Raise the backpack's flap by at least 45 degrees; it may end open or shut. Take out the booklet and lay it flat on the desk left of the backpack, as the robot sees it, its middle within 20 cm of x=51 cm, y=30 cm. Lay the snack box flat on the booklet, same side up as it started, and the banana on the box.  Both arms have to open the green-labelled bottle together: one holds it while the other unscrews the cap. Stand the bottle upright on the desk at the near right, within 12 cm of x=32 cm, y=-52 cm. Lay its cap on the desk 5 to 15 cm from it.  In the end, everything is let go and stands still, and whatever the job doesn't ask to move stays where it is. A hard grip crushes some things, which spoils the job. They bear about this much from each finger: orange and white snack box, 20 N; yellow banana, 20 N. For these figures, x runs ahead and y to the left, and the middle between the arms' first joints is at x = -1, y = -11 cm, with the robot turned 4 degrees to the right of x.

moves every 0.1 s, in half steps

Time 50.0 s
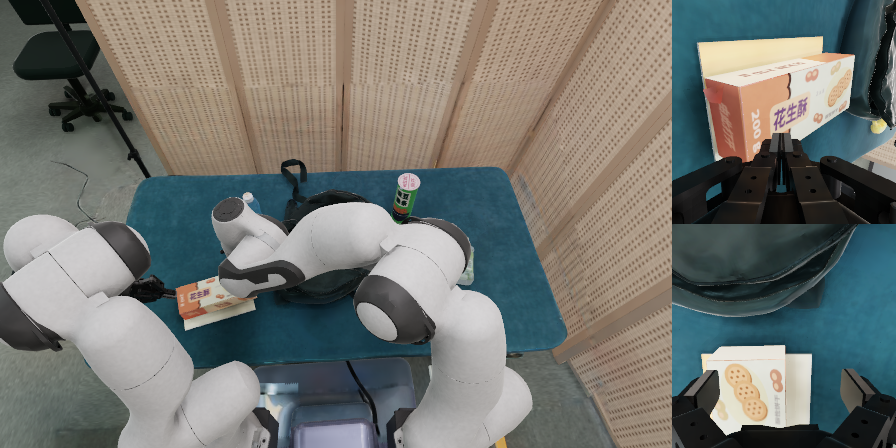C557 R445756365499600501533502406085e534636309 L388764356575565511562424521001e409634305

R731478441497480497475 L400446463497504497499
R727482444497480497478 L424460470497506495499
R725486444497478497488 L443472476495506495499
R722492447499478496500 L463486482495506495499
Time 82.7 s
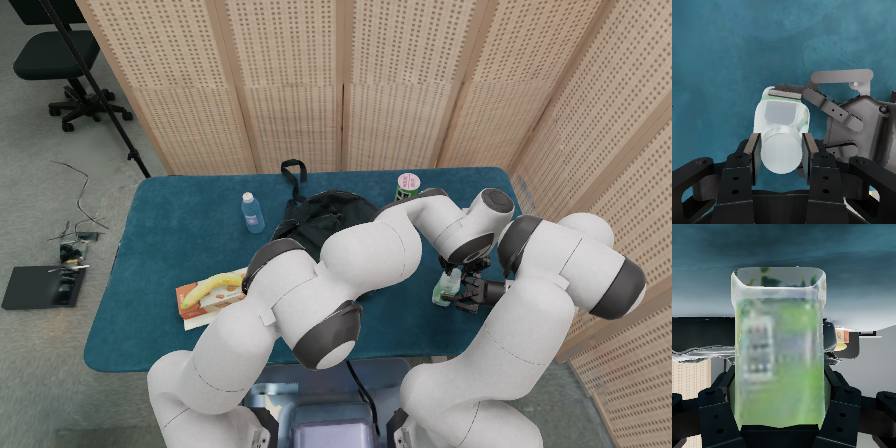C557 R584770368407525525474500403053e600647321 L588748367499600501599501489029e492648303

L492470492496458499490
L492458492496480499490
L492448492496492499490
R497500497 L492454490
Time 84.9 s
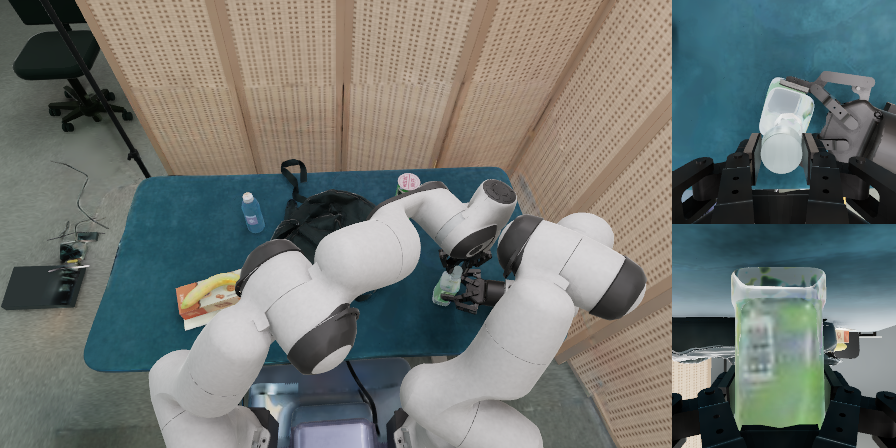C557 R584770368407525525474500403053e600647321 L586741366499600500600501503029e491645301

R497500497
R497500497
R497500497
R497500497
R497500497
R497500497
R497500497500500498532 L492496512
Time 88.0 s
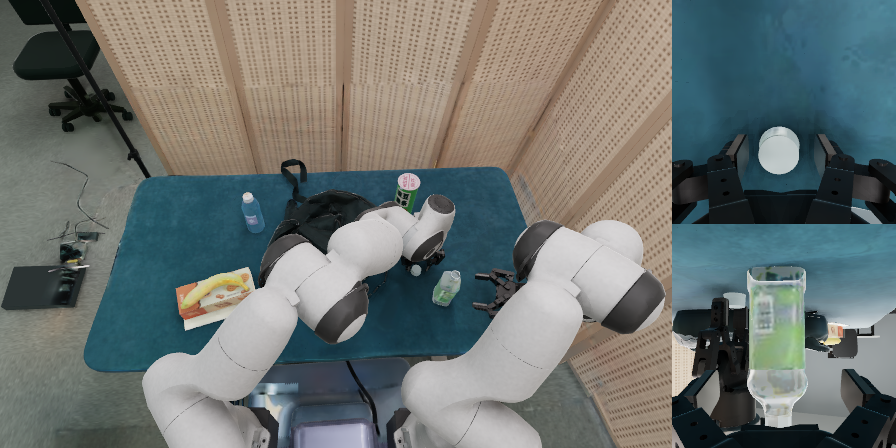C557 R602763362407526525474499403085e605646317 L570783390499600499600501503048e495664317

R500504500 L491400514
L486398509
L482410502
L485442495
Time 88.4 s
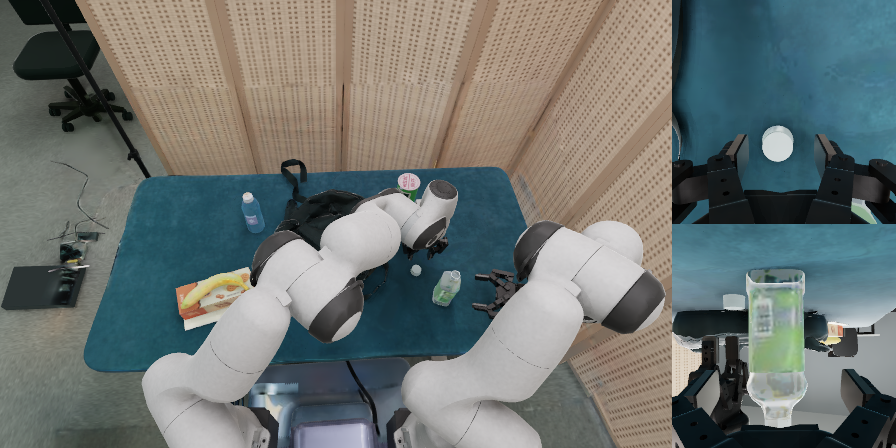C557 R602764362407525525474499403085e605647317 L570771393500600501600500503048e493659316

L485470489
L487488487
L487496487
L487496487
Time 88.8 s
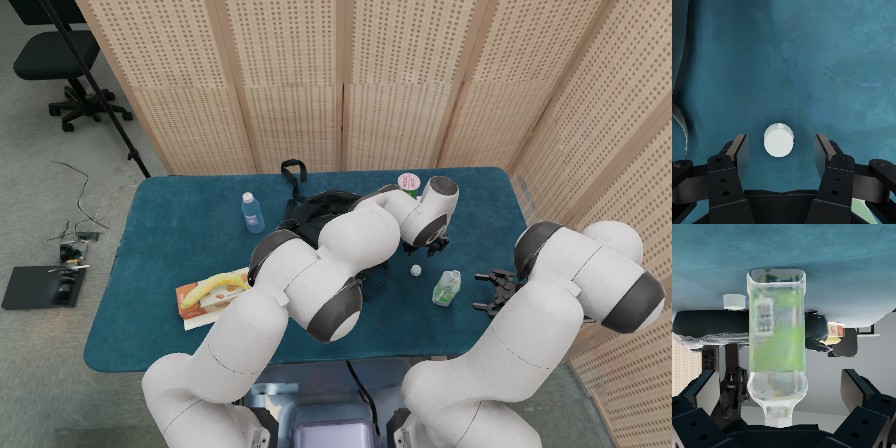C557 R602764362406525525474499403085e605647317 L570769394500600501600500503048e492658316

L487496487
L487494488
L490492490
L492490492
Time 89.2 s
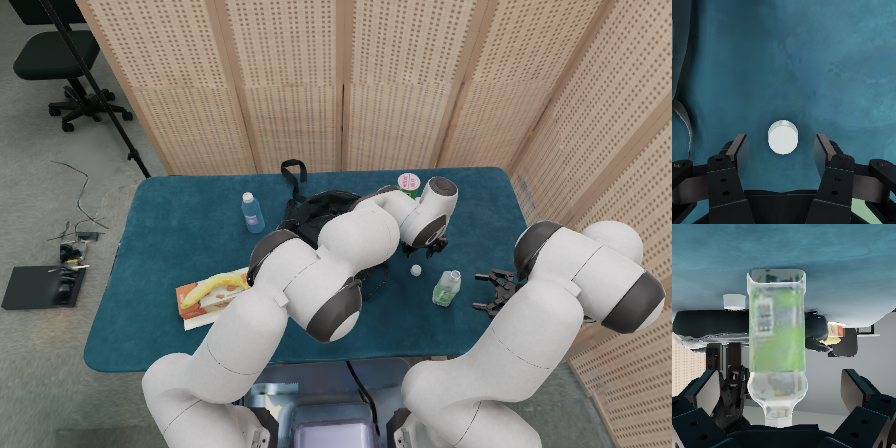C557 R602764362406525525474499403085e605647317 L568769393499600500600501503048e492657315

L495492495
L497494497
hold
hold
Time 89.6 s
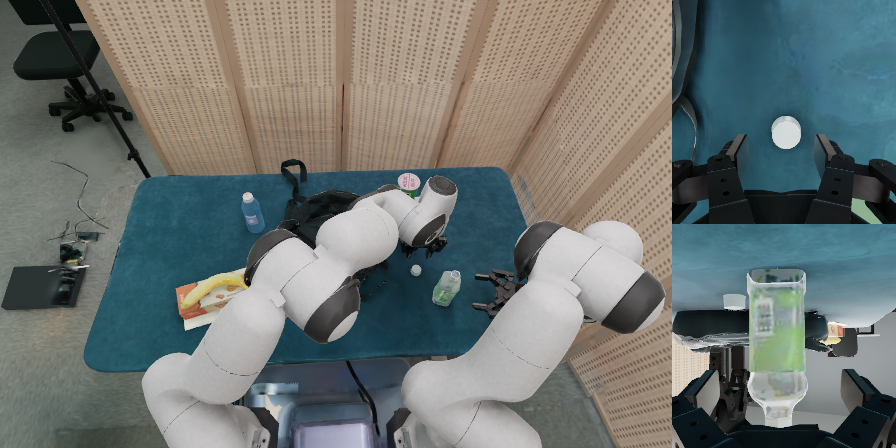C557 R602764362406525525474499403085e605647317 L568768392499600499600501503048e491656315

hold
L502504502
L502502502
L503502503
L503502503
L503502503
L503502503
L503502503
L503502503
L503502503
L503502503
L503502503
L503502503
L503502503
L503502503
L503502503
L503502503
L503502503
L503502503
L503502503
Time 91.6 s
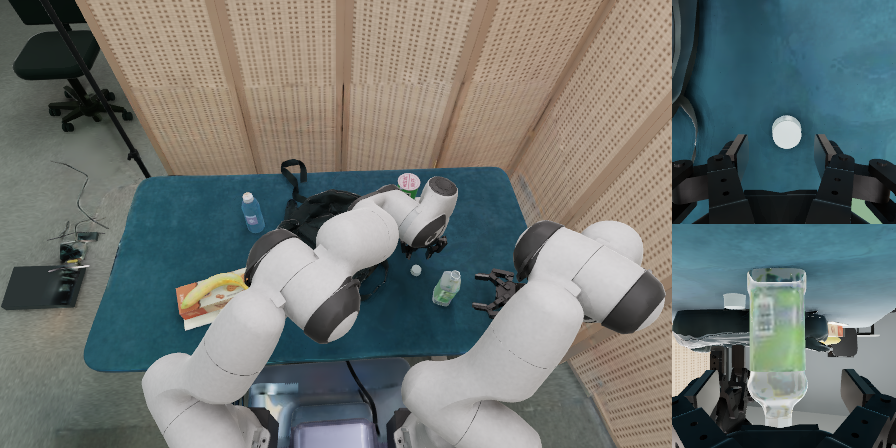C557 R602763363407525525474500403085e605647317 L568768392499600500600501502048e491656315

hold
hold
hold
hold
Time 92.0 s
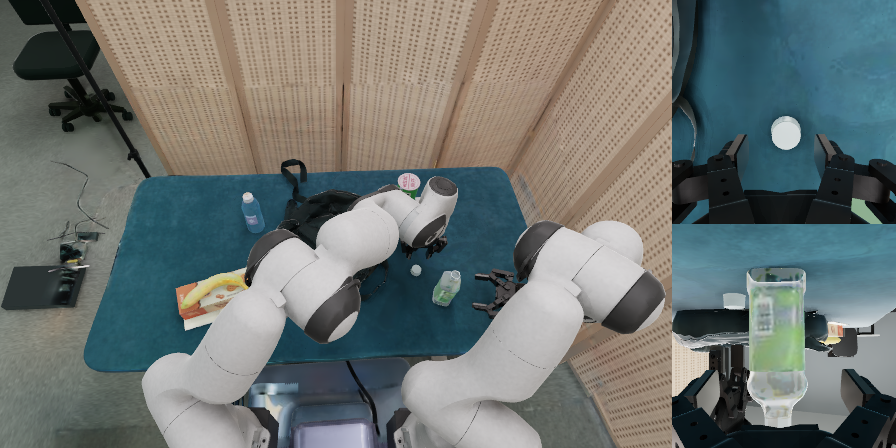C557 R602763362406525525474499403085e605647317 L568768392499600500600501502048e492656315

done
